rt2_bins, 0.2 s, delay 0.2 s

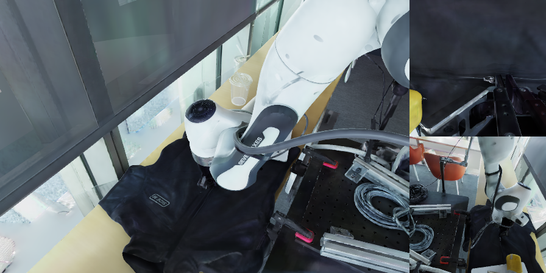R 570 85 32, 0 -21 -98, -4 98 -21, 8. Camera 298 551 747, 40 -60 -69, -83 -55 0

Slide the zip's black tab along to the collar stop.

0 127 146 128 128 128 128 254
